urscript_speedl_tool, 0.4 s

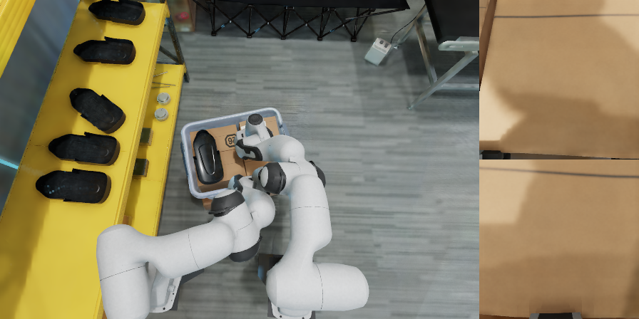R 72 1338 561, 0 100 -3, -98 -1 -21, 0. L 98 1344 372, -6 97 24, 98 0 22, 70. Camera 1120, 0 94 33, 100 0 0

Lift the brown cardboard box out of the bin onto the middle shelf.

speedl(in_tool([0.002, 0.000, -0.019, 0.00, 0.01, 0.00]), a=5) # right
rq_move(255) # right
speedl(in_tool([0.010, 0.000, -0.017, 0.02, 0.01, 0.00]), a=5) # left
rq_move(26) # left
